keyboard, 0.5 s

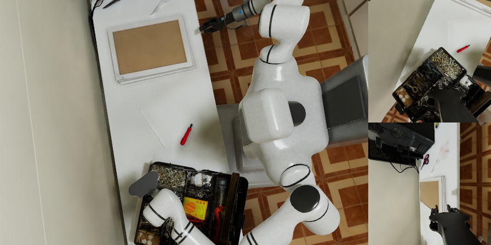R 86 1211 580, -83 53 -18, 52 85 11, 37. L -50 1119 -102, 3 100 -3, 81 -1 59, 18. Camera 1301, 0 99 15, 100 0 0

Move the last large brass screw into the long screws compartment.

L> a9 f1 w25 k2 q20 l1 x7
